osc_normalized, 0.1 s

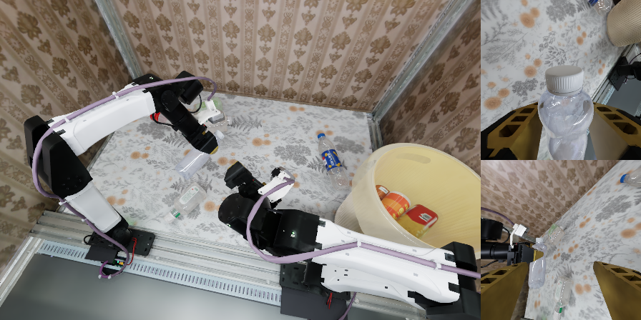R 180 -78 244, 89 25 -37, -9 -71 -70, 93. L 289 70 193, 0 -52 -85, -65 -65 40, 53. Camera -92 -100 751, 53 10 -84, 19 -98 0

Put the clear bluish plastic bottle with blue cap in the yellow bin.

[-0.005, 0.082, -0.045, 0.016, -0.044, 0.009, -0.99, 0.003, -0.052, 0.036, -0.051, 0.009, -0.019, 0.73]
